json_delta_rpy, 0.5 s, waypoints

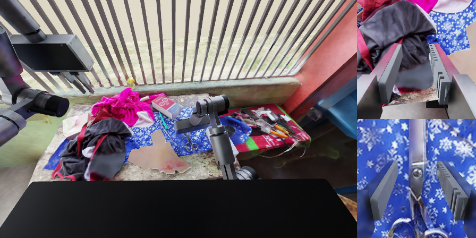R 510 -53 29, 29 8 -96, 24 -97 -1, 33. L 501 331 337, 15 0 -99, 0 -100 0, 23. Base. Head 0 52. Camera 145 0 611, 62 0 -78, -1 -100 0

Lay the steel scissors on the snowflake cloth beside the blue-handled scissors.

{"right": {"position": {"x": 2.4, "y": -1.9, "z": -15.1}, "rotation": {"roll": 0.1, "pitch": 0.1, "yaw": -0.9}, "grip": 0.30}, "left": {"position": {"x": 0.0, "y": 0.1, "z": -0.2}, "rotation": {"roll": 0.1, "pitch": 0.0, "yaw": 0.0}, "grip": 0.24}}
